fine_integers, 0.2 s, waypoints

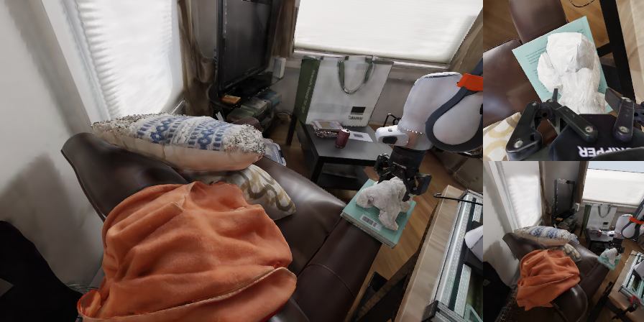R 245 -78 281, -14 -3 -99, -92 38 12, 82. Camera 235 619 717, 57 -58 -58, -68 -73 7
24486,-7832,28106,16698,-24956,-803,8190

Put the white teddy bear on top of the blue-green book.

24830,-7791,30592,16731,-24812,-894,8236
